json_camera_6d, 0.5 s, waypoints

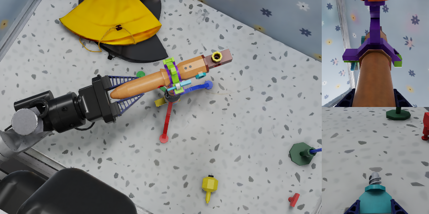R 216 377 1243, 50 -76 42, 86 51 -11, 33. L -57 -50 1038, 94 -33 0, -32 -93 17, 40. Camera 1317, 0 -18 -98
{"right": {"position": [0.216, 0.377, 1.243], "rotation": [0.132, -0.412, -0.901, 0.855, 0.507, -0.107], "gripper": 0.033}, "left": {"position": [-0.057, -0.050, 1.038], "rotation": [0.051, 0.160, 0.986, -0.324, -0.931, 0.168], "gripper": 0.040}}

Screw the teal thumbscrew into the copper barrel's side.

{"right": {"position": [0.200, 0.315, 1.177], "rotation": [-0.129, -0.461, -0.878, 0.838, 0.422, -0.345], "gripper": 0.000}, "left": {"position": [-0.057, -0.050, 1.038], "rotation": [0.052, 0.160, 0.986, -0.323, -0.931, 0.168], "gripper": 0.000}}
